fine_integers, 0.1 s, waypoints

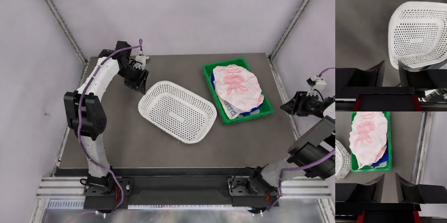R 316 -479 136, 75 29 -59, 16 -95 -26, 36. L 416 175 139, 20 -41 -89, -56 -79 24, 40. Camera -110 18 860, 49 3 -87, 0 -100 -4
31566,-47945,13587,-25572,-439,-12194,3554,41610,17476,13863,26426,-7626,4500,4045

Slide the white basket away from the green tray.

29711,-47769,11890,-26306,-517,-11279,3572,41566,17422,13845,26408,-7760,4569,4022
